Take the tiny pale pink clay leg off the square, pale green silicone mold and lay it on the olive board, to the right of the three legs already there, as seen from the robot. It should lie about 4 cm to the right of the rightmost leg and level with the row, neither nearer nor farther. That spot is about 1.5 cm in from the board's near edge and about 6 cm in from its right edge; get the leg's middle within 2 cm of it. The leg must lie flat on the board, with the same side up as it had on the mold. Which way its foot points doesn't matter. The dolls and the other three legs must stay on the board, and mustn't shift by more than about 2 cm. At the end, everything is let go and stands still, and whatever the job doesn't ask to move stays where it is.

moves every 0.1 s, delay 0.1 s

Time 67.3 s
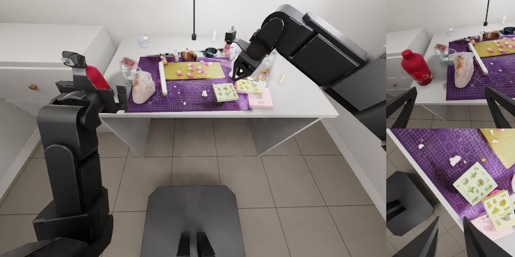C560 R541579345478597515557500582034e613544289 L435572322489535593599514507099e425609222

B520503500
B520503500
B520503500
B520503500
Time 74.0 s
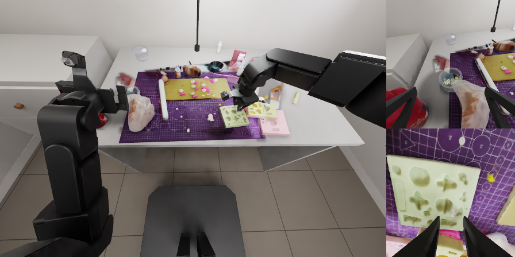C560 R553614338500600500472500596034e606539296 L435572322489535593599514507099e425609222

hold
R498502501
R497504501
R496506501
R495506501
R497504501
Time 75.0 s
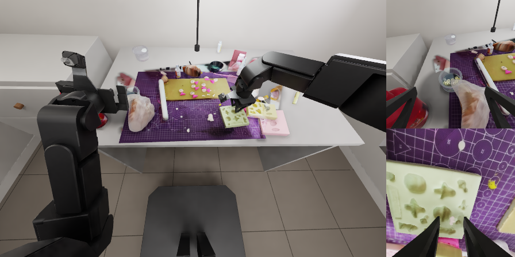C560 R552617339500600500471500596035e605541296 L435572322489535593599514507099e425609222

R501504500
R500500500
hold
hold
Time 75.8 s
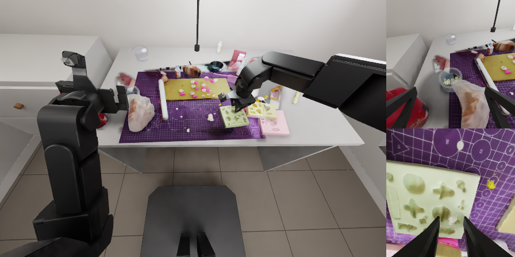C560 R551617339500600500471500596035e605541296 L435572322489535593599514507099e425609222

R501500500500500500492
R501500501500500500492
R501500501500500500492
R501500501501500500492
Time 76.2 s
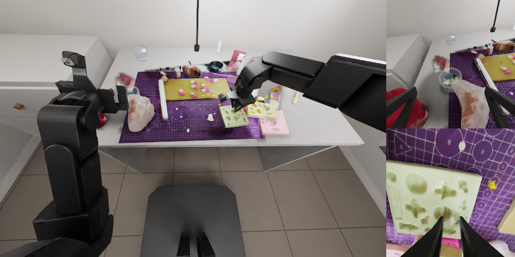C560 R551617339499600500471500596023e605541296 L435572322489535593599514507099e425609222

R501500501501500500492
R501500501500500500492
R502501500500500499494
R501500501501500499495
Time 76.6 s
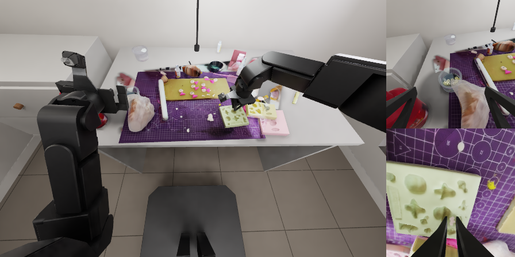C560 R551617339499600500471500596012e605541296 L435572322489535593599514507099e425609222

R501500500500500500495
R501501500500500500495
R501500500500500500495
R501500500500500499495
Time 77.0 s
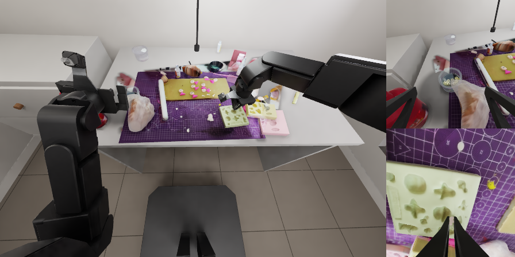C560 R551617339499600500471500596006e605541296 L435572322489535593599514507099e425609222

R501500500500500500506
hold
hold
hold
hold
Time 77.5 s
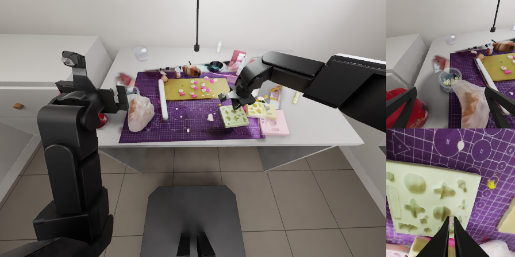C560 R551617339500600500471500596006e605540297 L435572322489535593599514507099e425609222

R500490501
R499479502
R492475515
R488475528
R485482529
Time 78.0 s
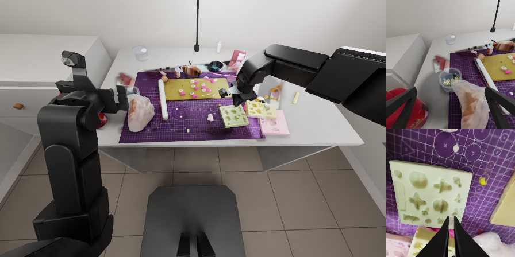C560 R551611341499600500471500596006e603538298 L435572322489535593599514507099e425609222

R480491530
R483496533
R485497537501502498500
R486500532501503499500
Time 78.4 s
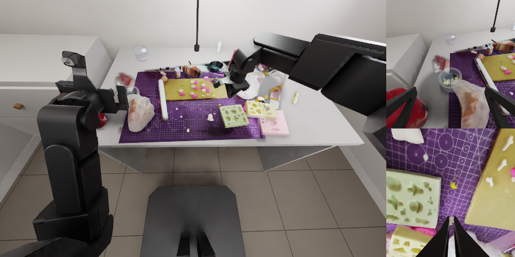C560 R544610352500600499470501595006e591536304 L435572322489535593599514507099e425609222

R489504527502503500500
R493508519
R494507514
R493505512e476493507
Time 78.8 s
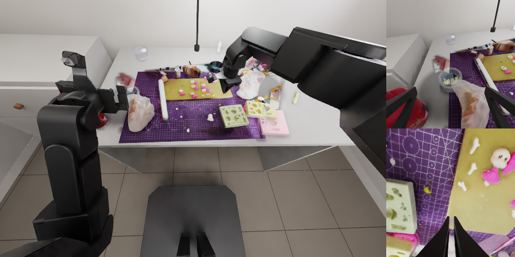C560 R540612361500600501471499596006e579536308 L435572322489535593599514507099e425609222

R494502508e481491506
R501502506501500497500
R502501506
R501503504
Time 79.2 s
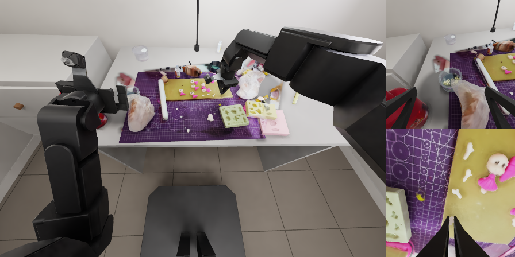C560 R539615362499600499472501596006e574535310 L435572322489535593599514507099e425609222

R497504502
R497506501
R498505501
R498504500e493496502
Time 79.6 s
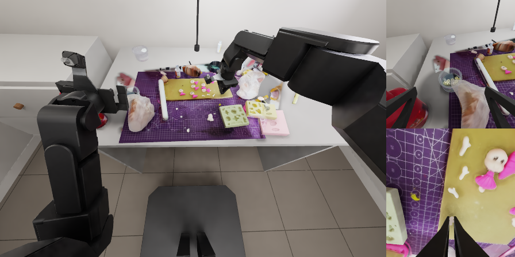C560 R539616364499600500473499596006e573535310 L435572322489535593599514507099e425609222

R498503500e494496502
hold
R498498502
R498498501
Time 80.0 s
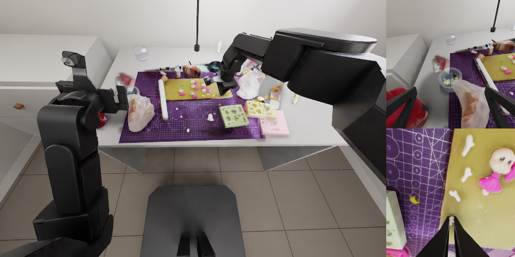C560 R539618363499600500473500596006e572535310 L435572322489535593599514507099e425609222

R498498501
R497498501
R498498501
R498499501
R500499501
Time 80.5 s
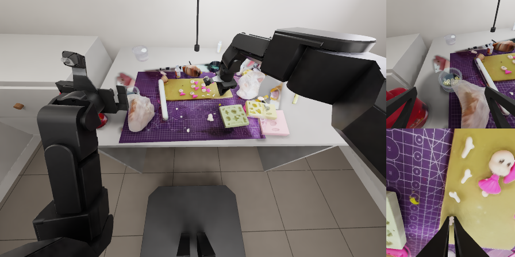C560 R538618363500600500472500596006e571535310 L435572322489535593599514507099e425609222

hold
hold
hold
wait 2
R501500500500500500514
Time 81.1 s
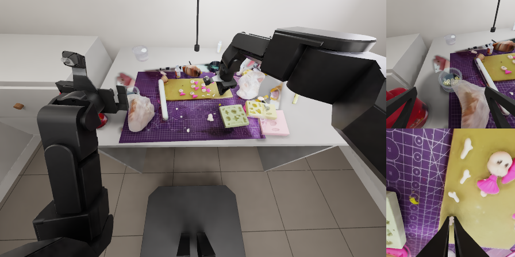C560 R538618363500600500472500596006e571534310 L435572322489535593599514507099e425609222

R501499500500500500509
R501497500500500500511
R500494500500500500505
R499483500500500501510
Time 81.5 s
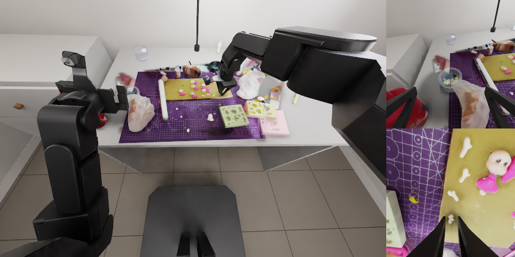C560 R538617363500600500472500596019e571534310 L435572322489535593599514507099e425609222

R499474500500500501507
R500463501501499501511e512477499
R500457501501499502508e512472499
R504472501
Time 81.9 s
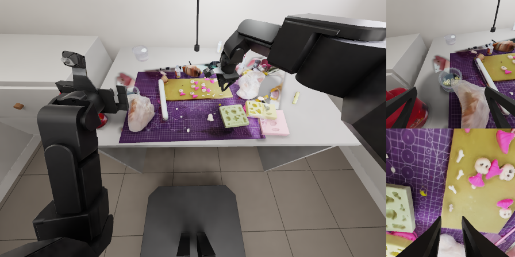C560 R537606363499600500473500596032e574529310 L435572322489535593599514507099e425609222

R503492499
R503506495
R502508494
R502508495
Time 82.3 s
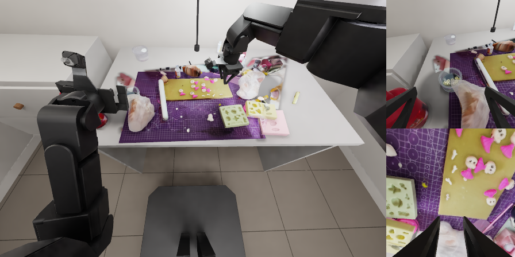C560 R537599365499600502472498596034e575523310 L435572322489535593599514507099e425609222

R502508495
R503507496
R502503498
R501501500
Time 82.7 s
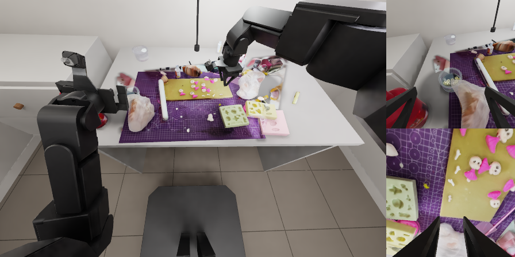C560 R538601364499600501472499596034e576524310 L435572322489535593599514507099e425609222

hold
hold
hold
hold
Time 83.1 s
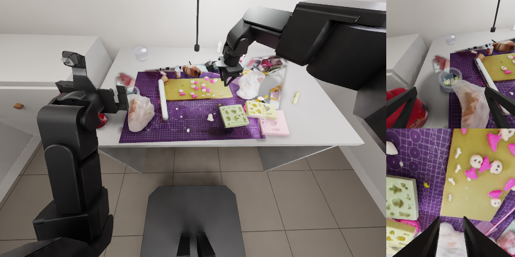C560 R538601364500600501472499596034e576524310 L435572322489535593599514507099e425609222

hold
hold
hold
hold
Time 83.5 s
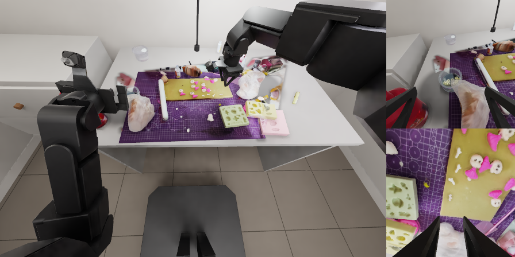C560 R538601364500600501472499596034e576524310 L435572322489535593599514507099e425609222

hold
hold
hold
hold
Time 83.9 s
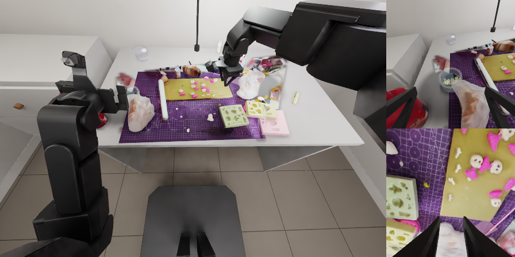C560 R538601364500600501472499596034e576524310 L435572322489535593599514507099e425609222

hold
hold
hold
hold
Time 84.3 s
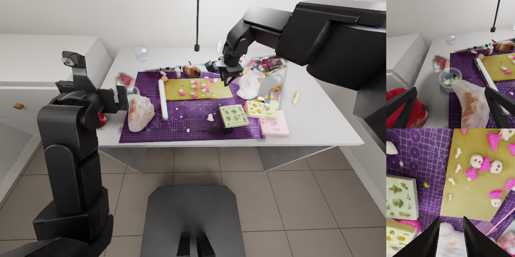C560 R538601364500600501472499596034e576524310 L435572322489535593599514507099e425609222

done
